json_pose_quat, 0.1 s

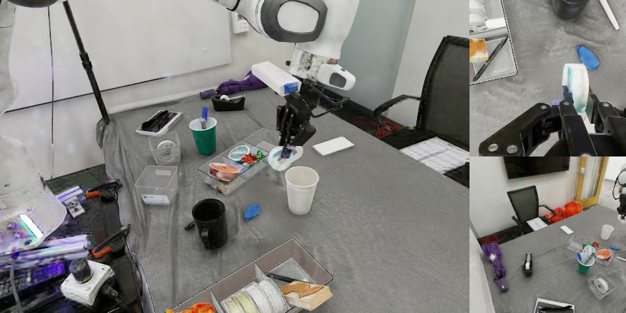R 577 -259 235, -31 2 -95, 15 99 -3, 19. Camera 244 -727 617, 34 75 -57, 89 -45 -6
{"arm": {"position": [0.577, -0.259, 0.235], "rotation": [0.156, -0.079, -0.985, 0.004], "gripper": 0.019}}

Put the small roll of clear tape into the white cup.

{"arm": {"position": [0.627, -0.247, 0.220], "rotation": [0.068, -0.034, -0.997, -0.006], "gripper": 0.000}}
